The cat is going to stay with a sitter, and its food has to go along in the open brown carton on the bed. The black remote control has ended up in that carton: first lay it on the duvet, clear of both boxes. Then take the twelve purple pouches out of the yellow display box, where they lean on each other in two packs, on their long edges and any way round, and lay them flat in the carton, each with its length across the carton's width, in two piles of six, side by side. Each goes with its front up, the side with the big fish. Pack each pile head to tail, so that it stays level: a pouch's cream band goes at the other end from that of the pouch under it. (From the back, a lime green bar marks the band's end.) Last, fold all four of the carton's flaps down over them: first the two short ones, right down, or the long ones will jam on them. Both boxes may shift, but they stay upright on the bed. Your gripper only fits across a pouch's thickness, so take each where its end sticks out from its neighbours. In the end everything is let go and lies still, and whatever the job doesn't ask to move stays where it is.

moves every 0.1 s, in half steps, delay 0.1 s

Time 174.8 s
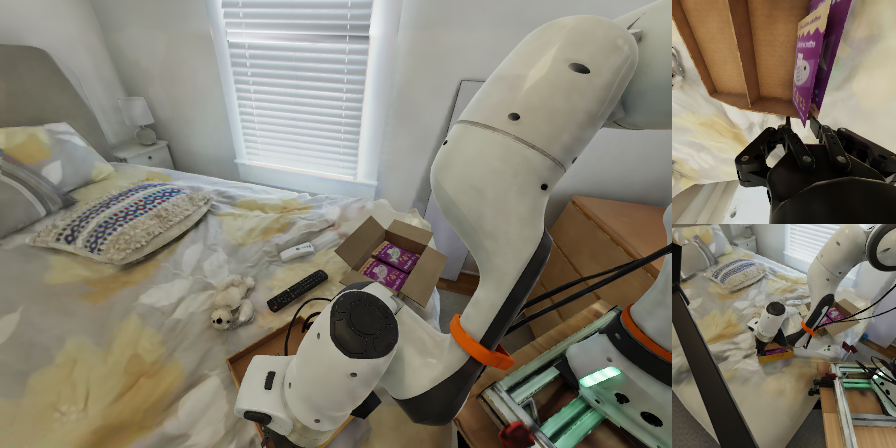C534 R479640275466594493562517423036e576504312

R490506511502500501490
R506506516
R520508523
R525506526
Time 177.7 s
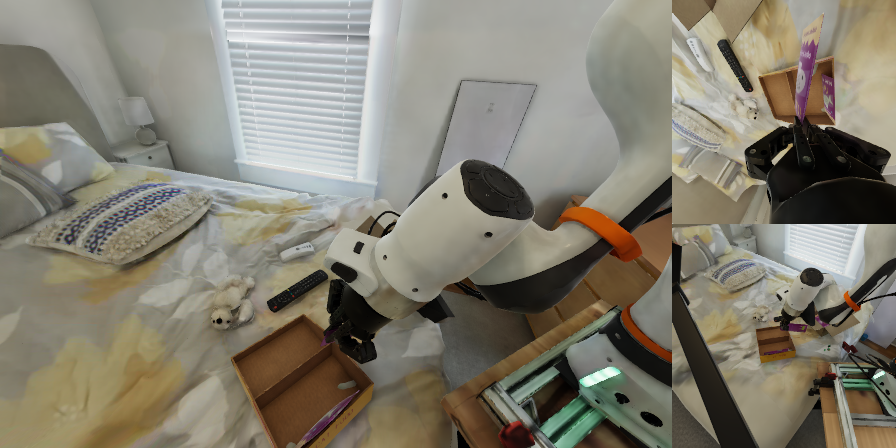C534 R504607315463590523527534410010e612475311

R562490690530566503490
R558490688530564501490
R558492688530564497490
R558496692531562495490
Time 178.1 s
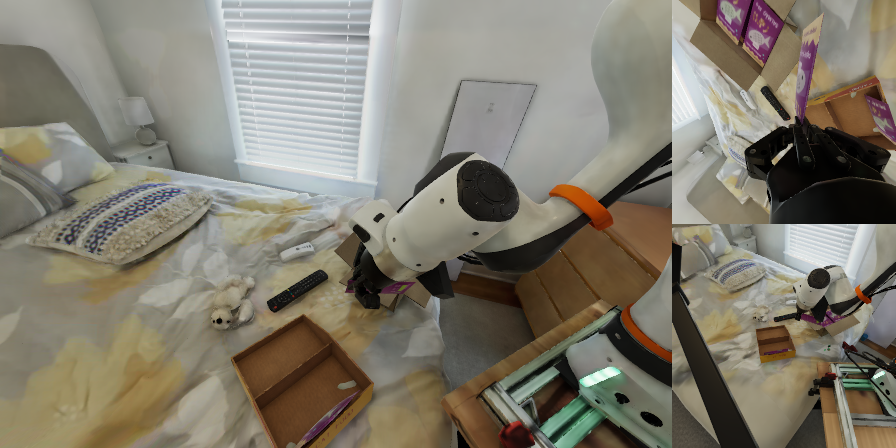C534 R515607344475585547495547412010e616474312

R557498694530562492490
R551498698529562492490
R543512692526560488490
R535528686522558486490
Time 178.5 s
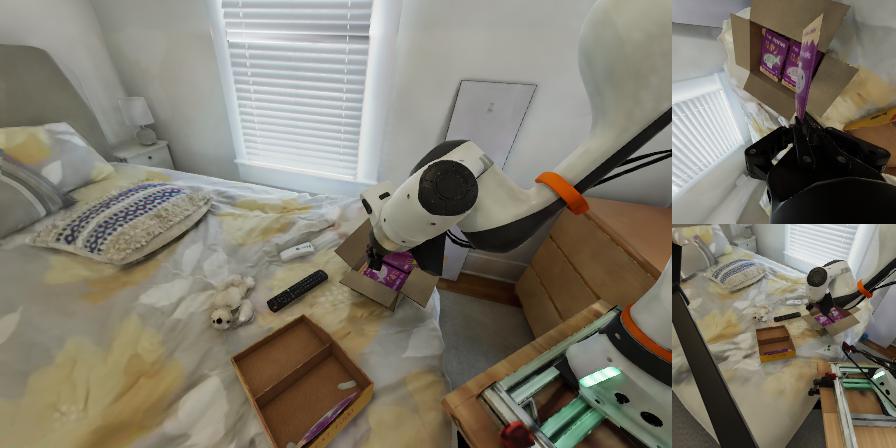C534 R528604372496576564469560426010e614475316

R519564645518546486490
R504596606511534487490
R487600563504520491490
R478592536502510492490
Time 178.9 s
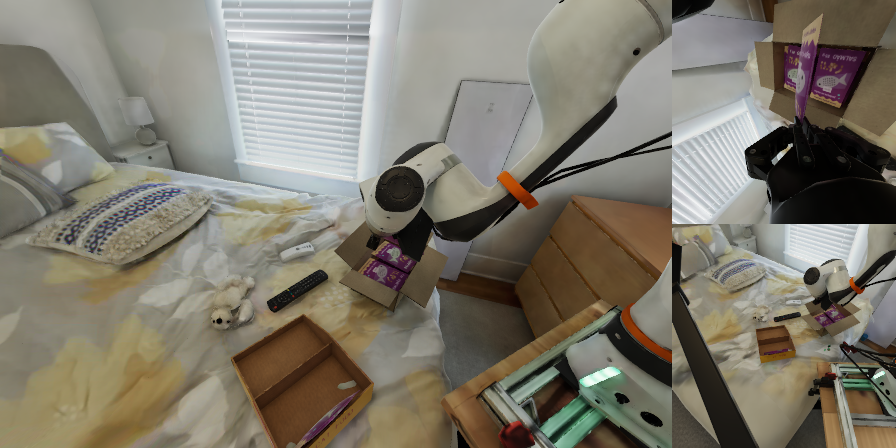C534 R535612390513571569457567439010e607479322

R474562521501504494490
R474536516
R475518515
R478510514
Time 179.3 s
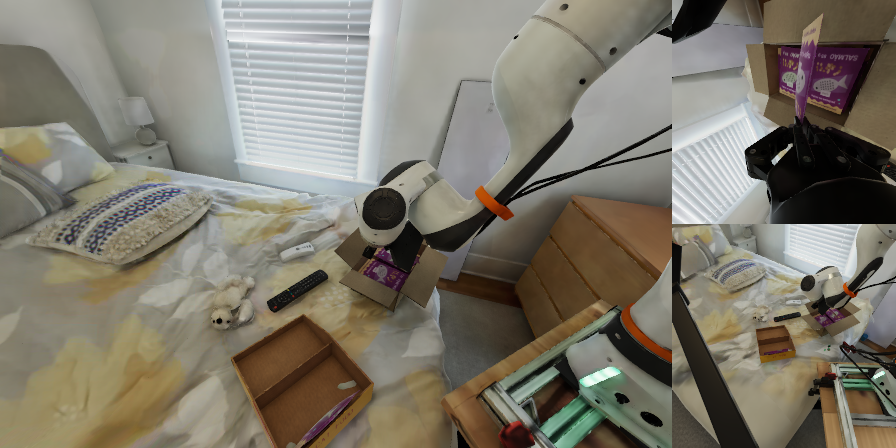C534 R534618391515571568456567440010e601484326

R480510513
R483512507
R488514503
R493510501
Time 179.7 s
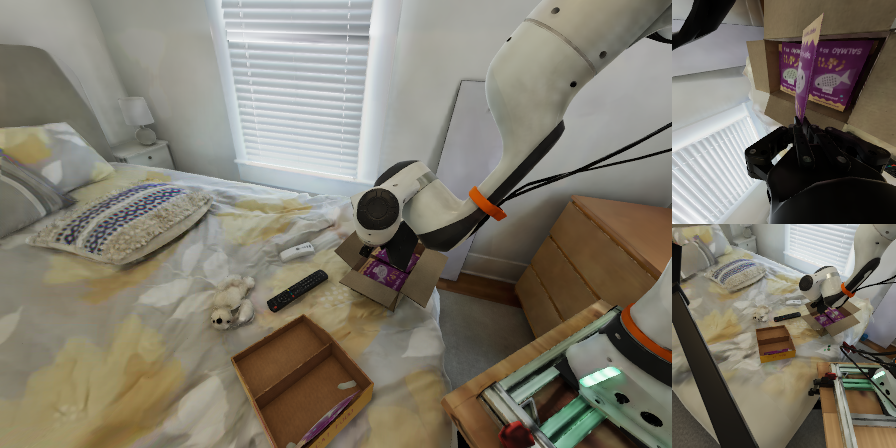C534 R532618392516570569456568441010e600485326

R497506501
hold
R504496502
R503494499
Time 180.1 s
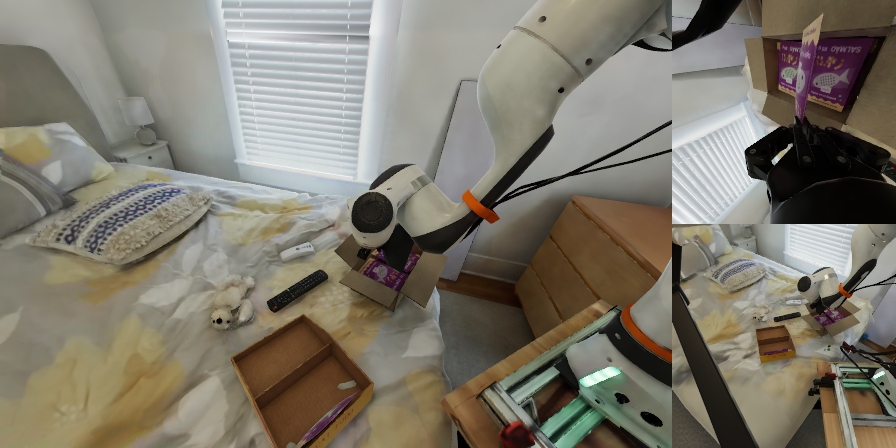C534 R531620393516571569458568440010e598486328

R504494497
R502494496
R504494497
R504494497
R504494497
R504496497
R504496497
R506498496
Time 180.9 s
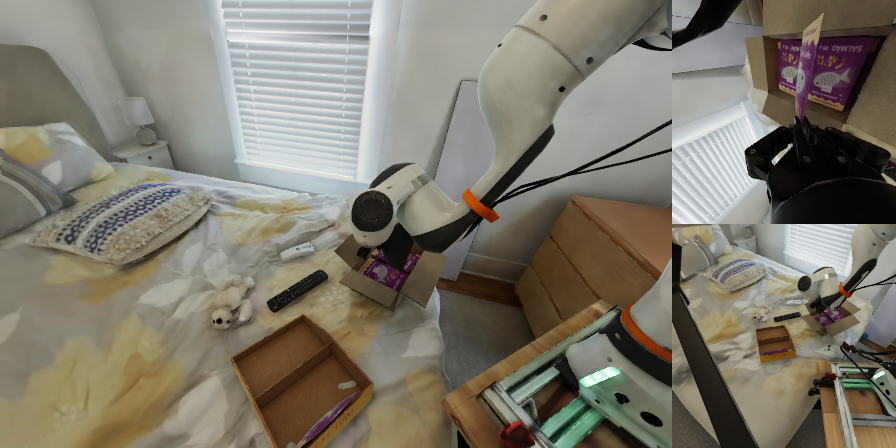C534 R531619393516571569458568440010e598486328

R506500496
R506500496
R504500495
R504500497
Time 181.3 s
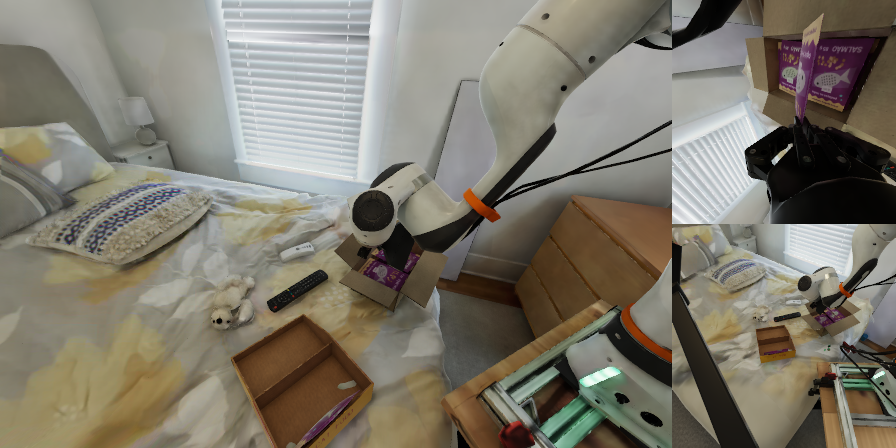C534 R531619393516571569458568440010e599486327

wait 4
R493510501501498498490
R488516506
R484530506500498496490
R480544508501496494490
R480566508501496494490
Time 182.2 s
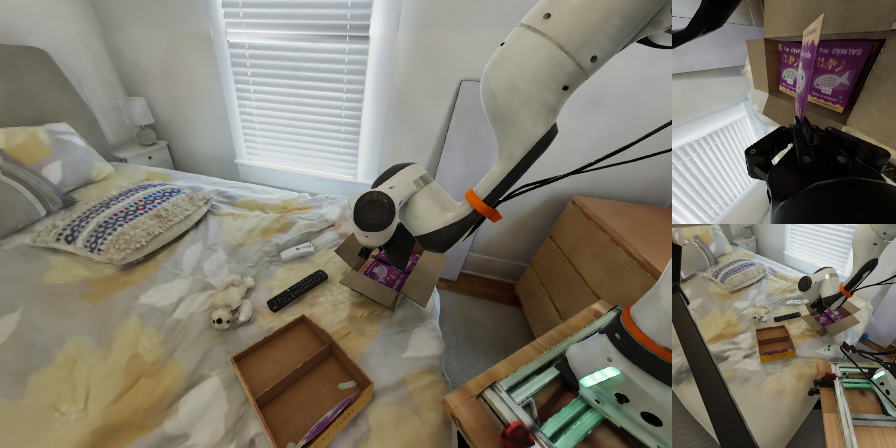C534 R532620392517571569459568440010e598487328

R480582510
R481578511
R482568509
R481548511
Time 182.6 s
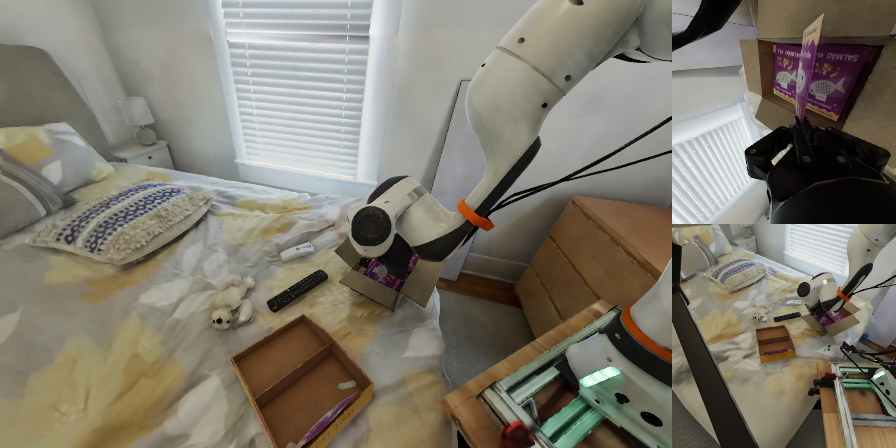C534 R533628392518571568462569438010e595490330

R481532511
R484524510
R484522510
R484522510
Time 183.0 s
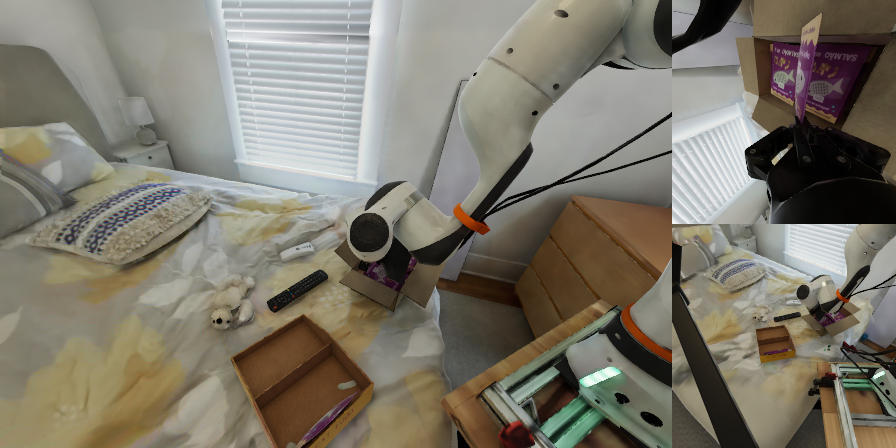C534 R532630392518571569463569438010e593492331

R485520508
R486516506
R488510506
R492502503499500502518
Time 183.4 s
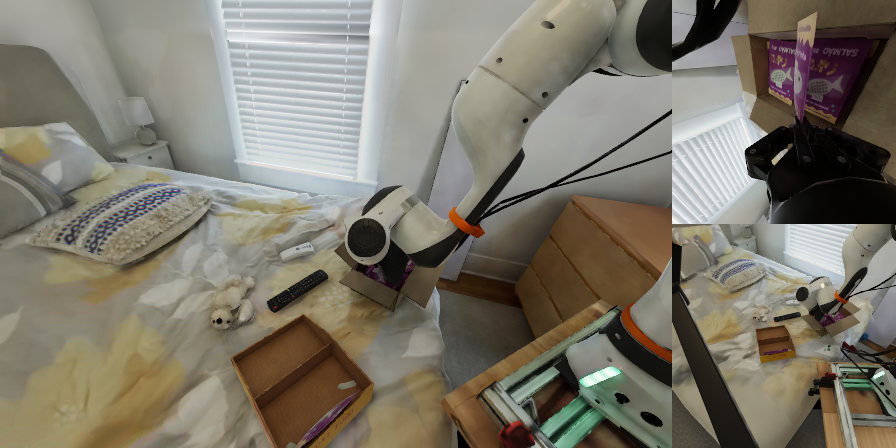C534 R531633393518570569462570439010e591493331

R496496500499500502518
R498494499499500502517
R501494498500500500509
R505496498
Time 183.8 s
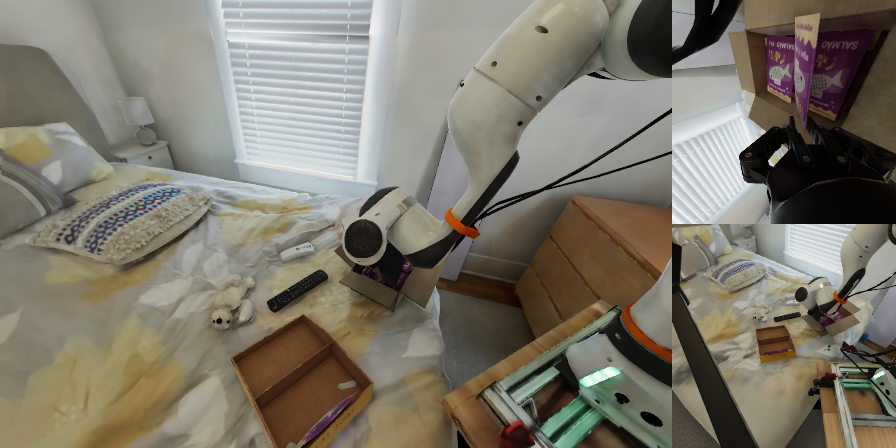C534 R529633393517570570461569440028e590494332

R506496496
R508496497
R508496497
R508496497
R508496497
R508496497
R501486489
R494472480
R492440476
R493410474
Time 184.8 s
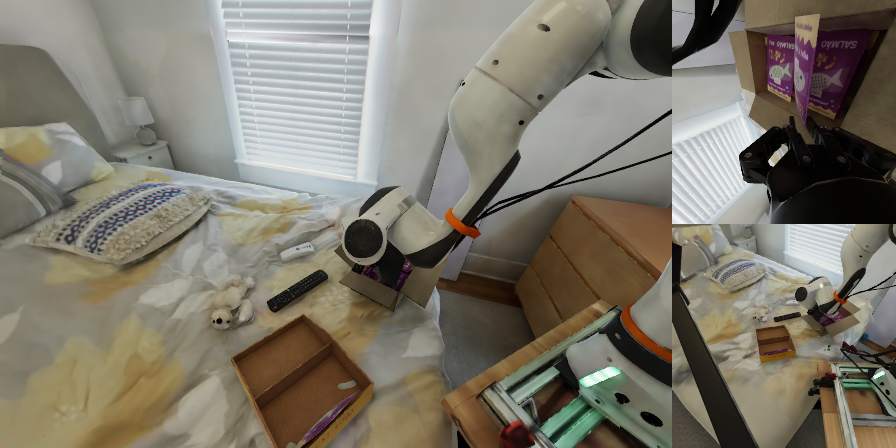C534 R528631392516570570460569440028e592493330

R498394463494510499500
R502392454491518500500
R501422411483542507500
R496454376476564513500
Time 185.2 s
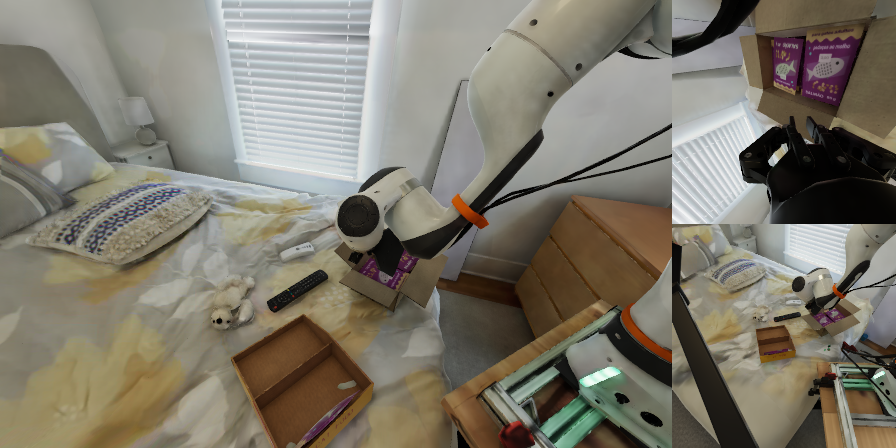C534 R526617387519572566453566441028e596487326

R488488341472582522500
R474506328473594529500
R467516324477600533505
R465520325480602537505
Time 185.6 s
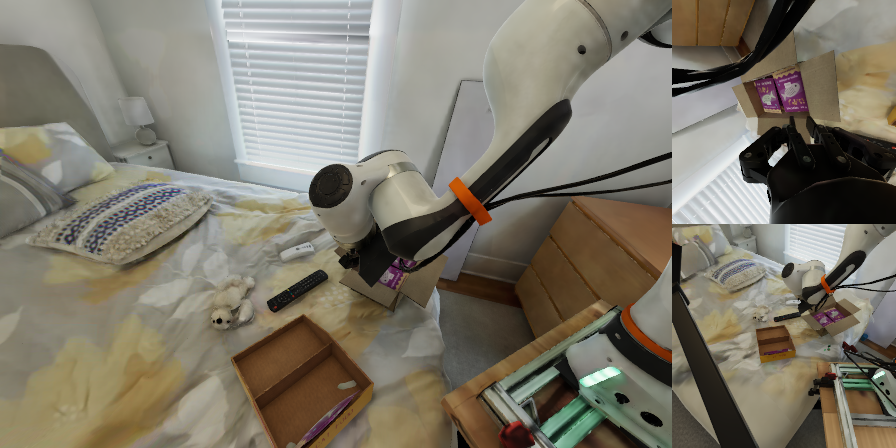C534 R525615363531584544423550460029e597485322

R463522324484604539506
R461522323488604539500
R457520322495604542500
R458518320499604544500
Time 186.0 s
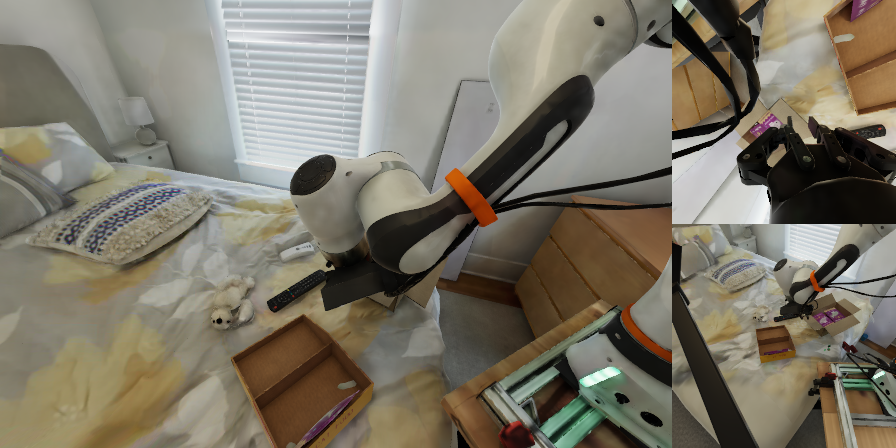C534 R519618337529593523405530503035e597485319

R465518319506604543500
R473514318510606543500
R478520329515600538505
R480526339517594535505
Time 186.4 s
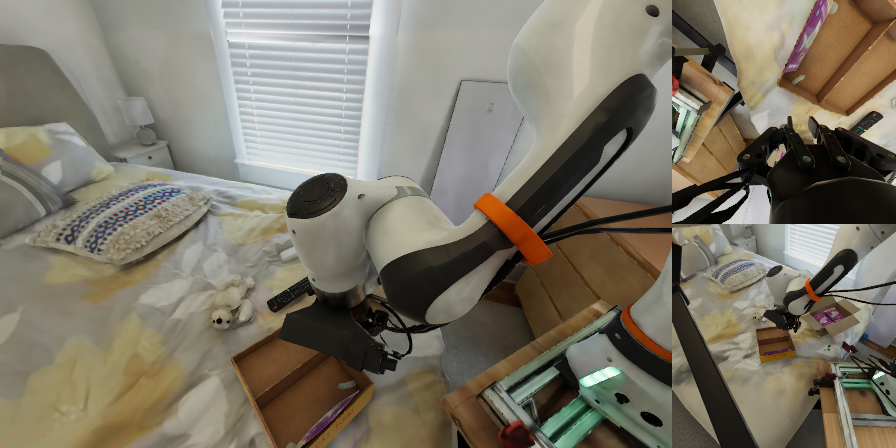C534 R514621315519597516412510546036e596484313

R485550379515574525500
R488574419511554519500e456532443
R486578464506532510500e453536455
R487576489502520505500
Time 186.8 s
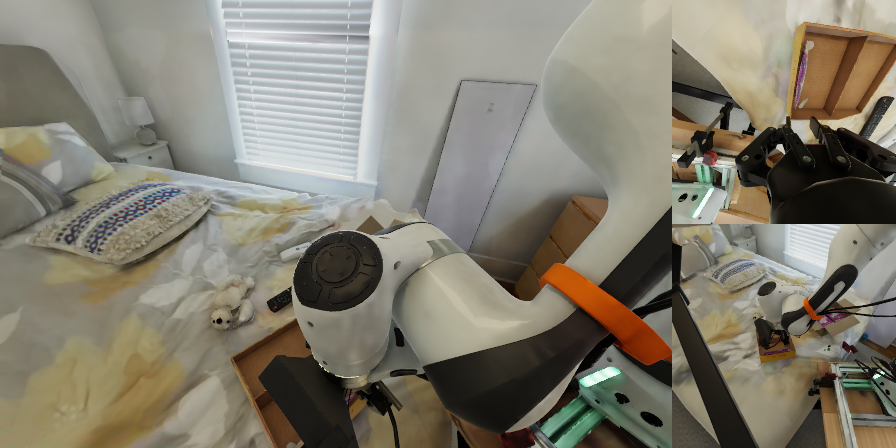C534 R512627295512597519433494574040e593486305

R487552498499512502500
R487530498497508501500
R486514498497506501500
R484508492497506501500
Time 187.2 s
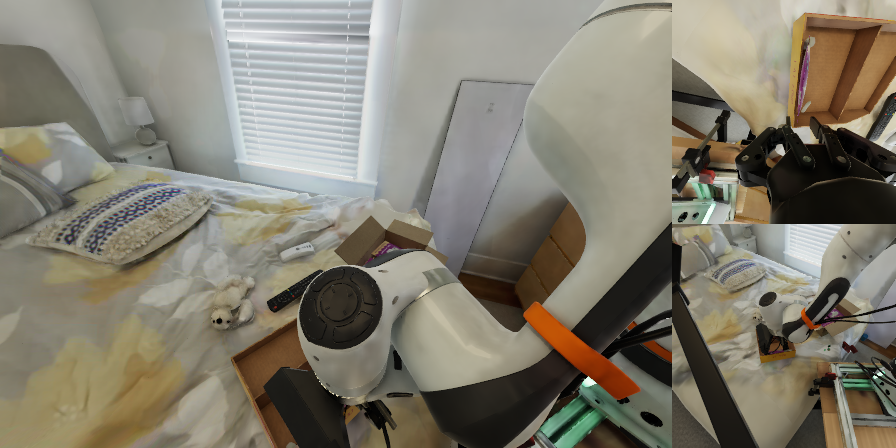C534 R513633296512597520436493576040e590488302

R485508490
R486508489
R487508489
R490510493
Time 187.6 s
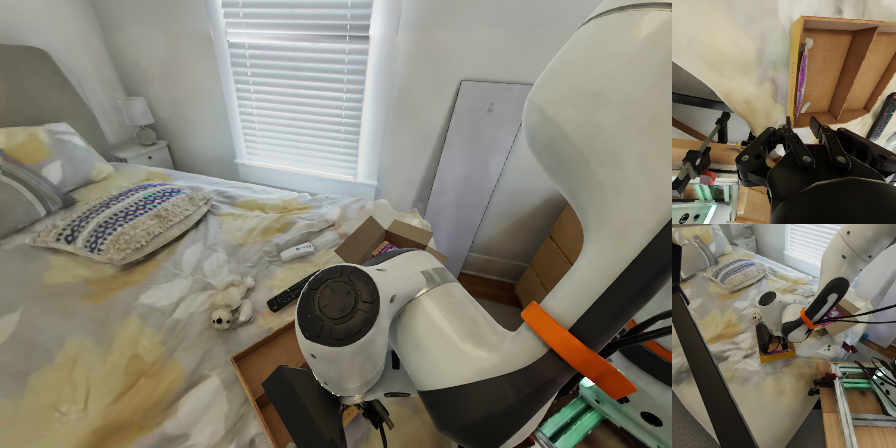C534 R512633295512597519437493577040e589488302

R493508497
R496506498
hold
hold
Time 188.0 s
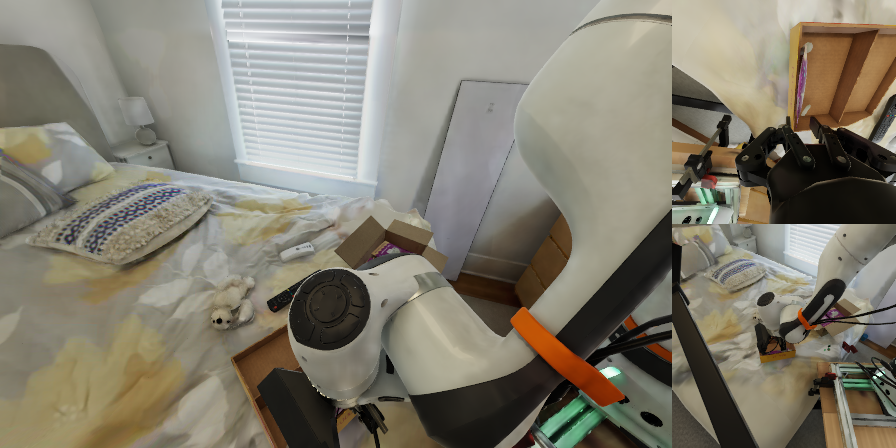C534 R511634294512598518438493578040e588490302

R502496501
R502496501
R502496501
R502496501
R502496501
R502496501
R502496501
R502496501
R502496501
R502496501
R504496502
R504496502
R504498500
R504498500
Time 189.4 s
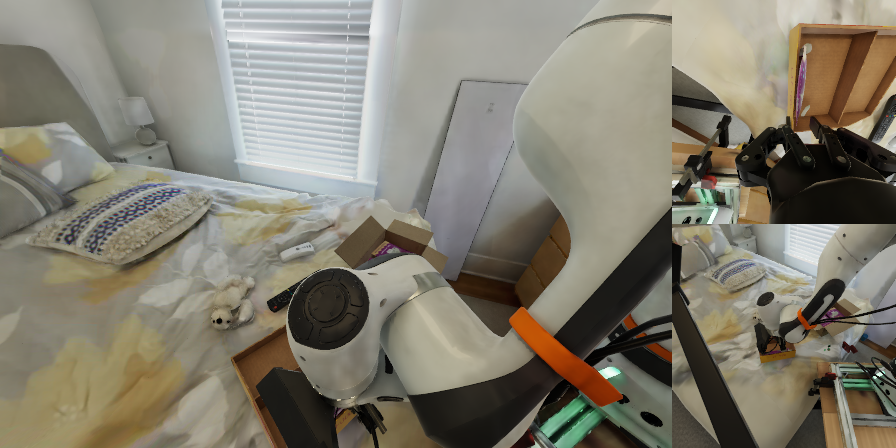C534 R510634294512598518438493578040e588490302

R506500501
R506500501
R509502509500496500500
R515504516499494502500
R510508516499494502500
R504514515499494502500e501500480
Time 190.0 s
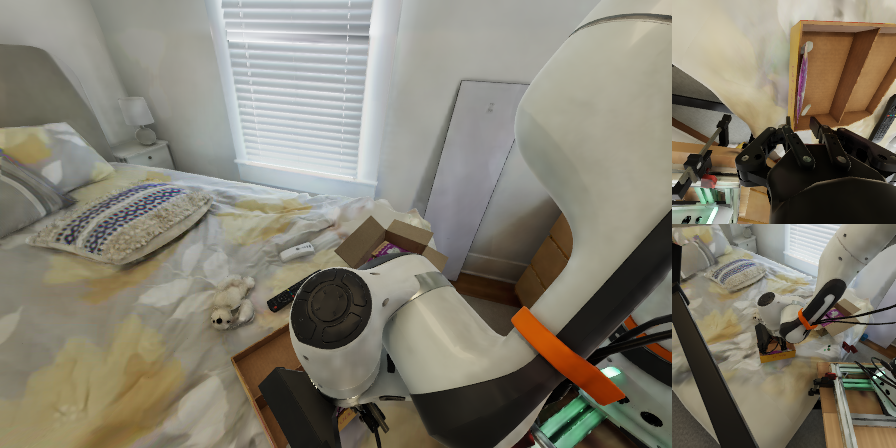C534 R512634295512598518437493578040e588489302

R497522512e493508472
R493530505
R492534498
R489542495
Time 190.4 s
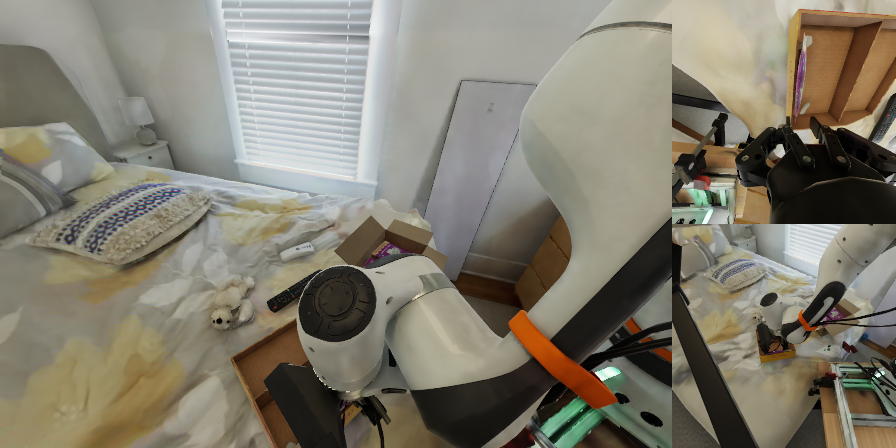C534 R512636297512598519437493577040e588489299

R489540499e477524469
R488538501e479524465
R480530510
R471522515
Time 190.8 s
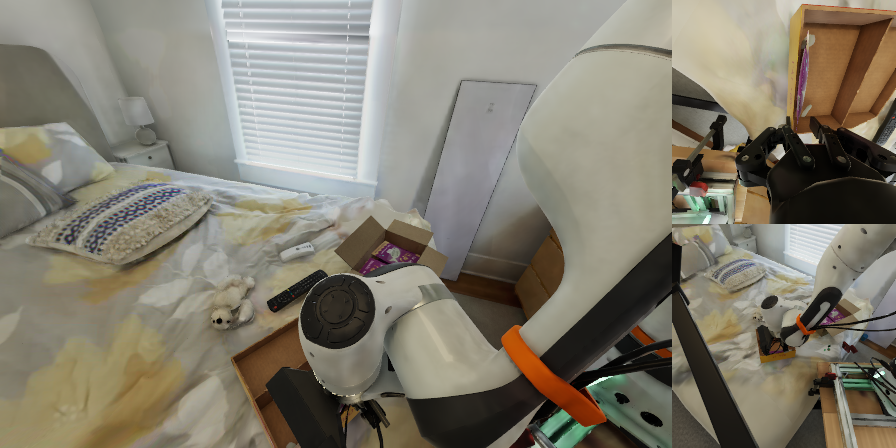C534 R512639297512598518437493577040e587491297

R465518521499496502481
R461518526499496502481e477526482
R466518519500496500484e478524481
R472520511500496500494
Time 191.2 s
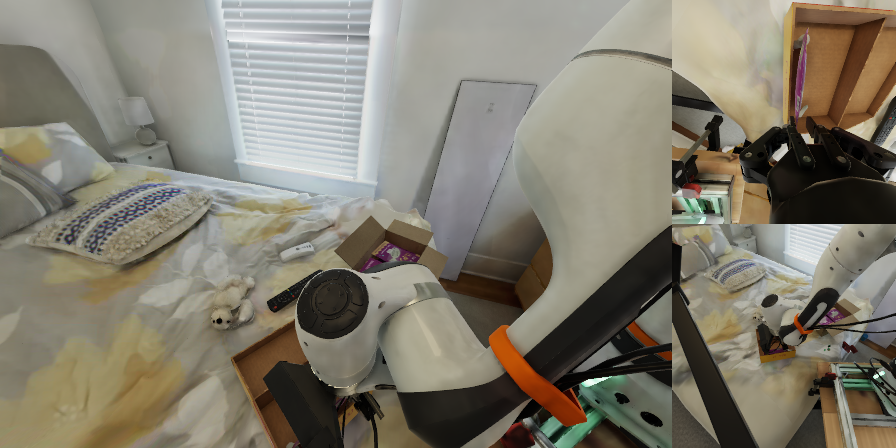C534 R510639300511598518437493577024e587492295

R474526499
R477530493
R478528496500496500479
R479526498500498500479
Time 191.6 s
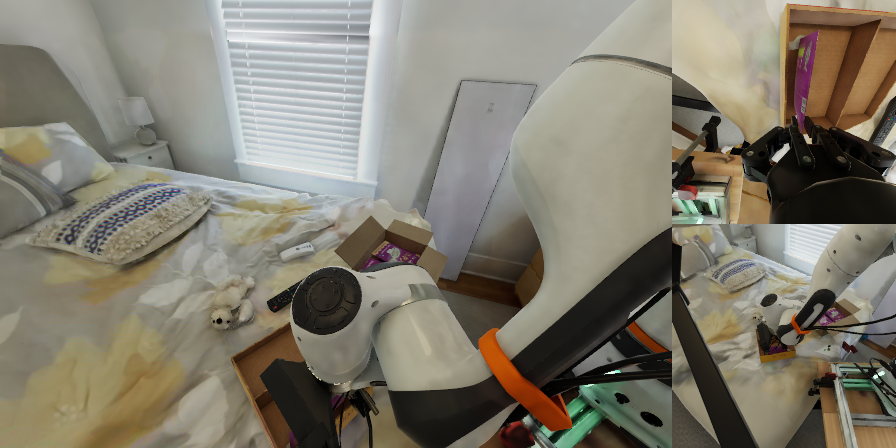C534 R509640300511598518436493577018e586493294

R480522499500498500482e481522484
R480520499500498500487e483522485
R480520499500496500487
R480520499502496501487
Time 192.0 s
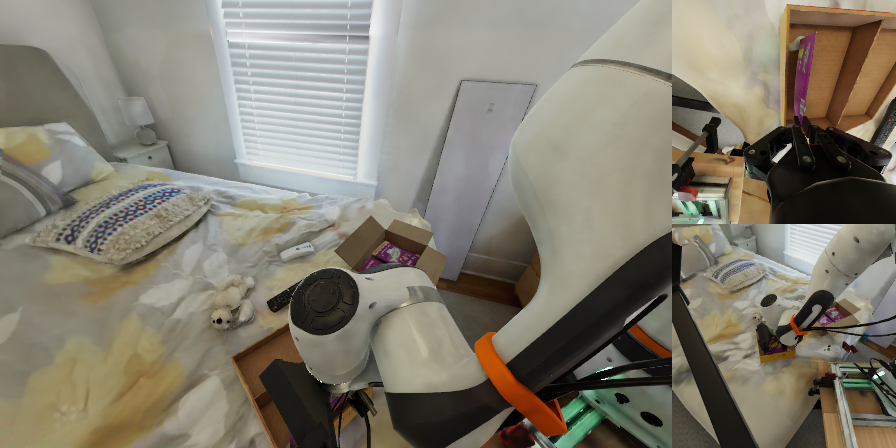C534 R509640300511598517437494577013e585493293

R483520498
R487520498
R492520498
R494520499
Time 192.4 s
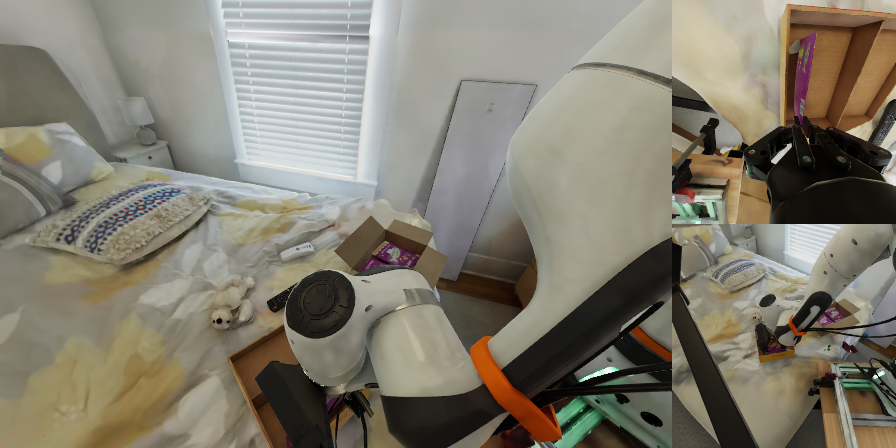C534 R507641300511598518436493576013e585494292

R496502500
R497484501
R501434503
R507386503
R521336503
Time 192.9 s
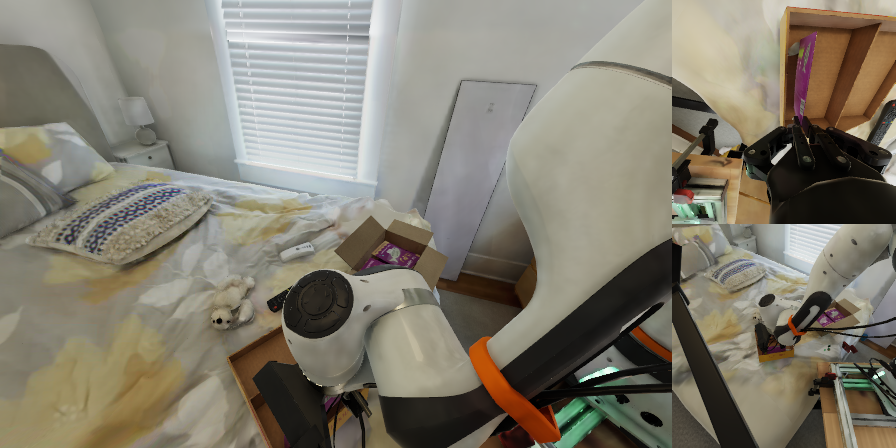C534 R506638300510598518435492576013e587492292

R532300502499498497490
R550312526492486498490
R565338554487474498490
R585398610478454496490
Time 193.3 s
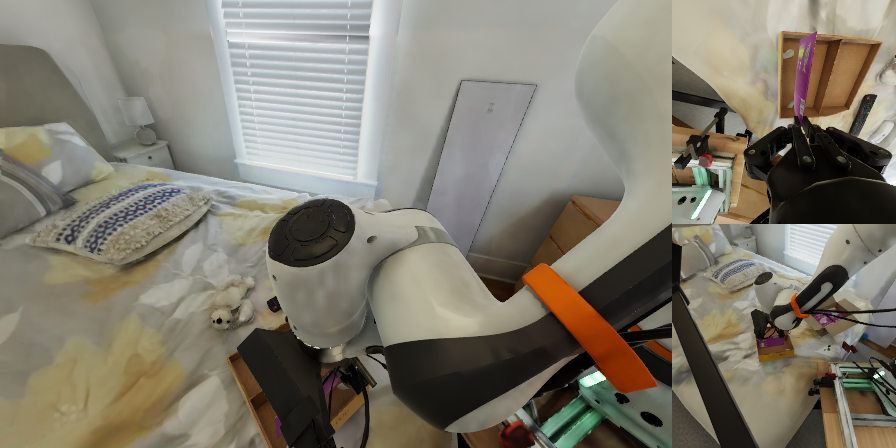C534 R505616300509598517433493574013e596484295

R596444646470442492490
R586474626474452494490
R580488632472448493490
R558490582479460497490
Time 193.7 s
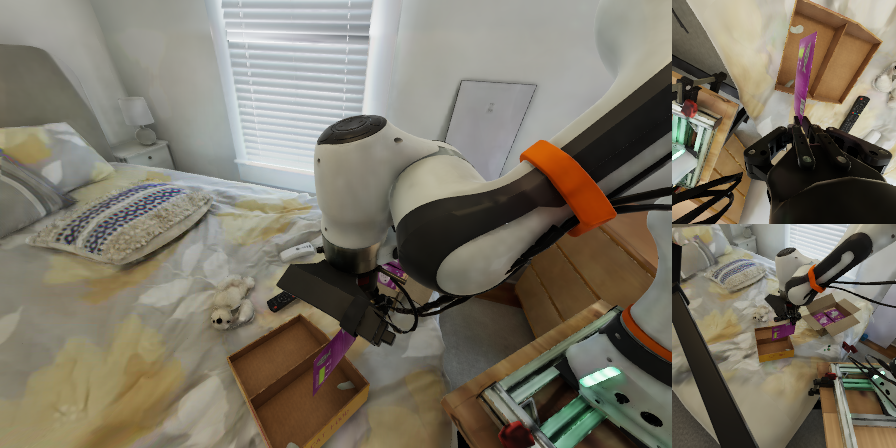C534 R515608322510599506415505553013e607477304

R561490598474448494490
R567490623478438496490
R578490656478424496490
R586490681488418503490
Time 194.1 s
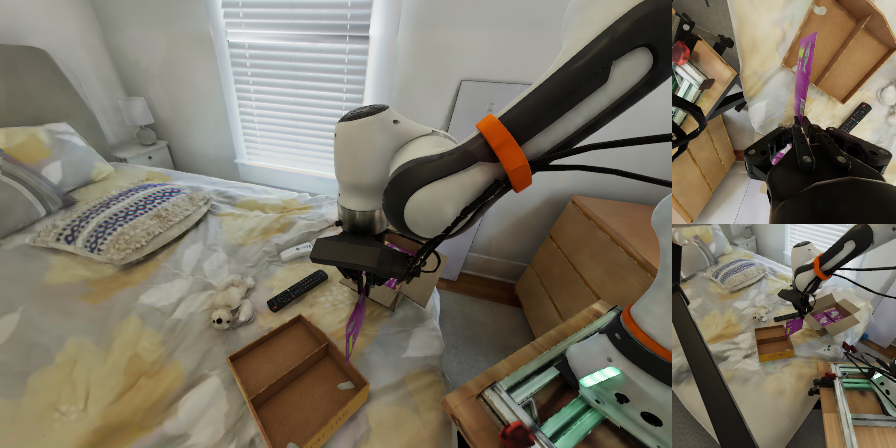C534 R520608337511599500405510529013e608476309

R588492685492416512490
R580494674498416528490
R562492615499438526490
R559490598500442531490
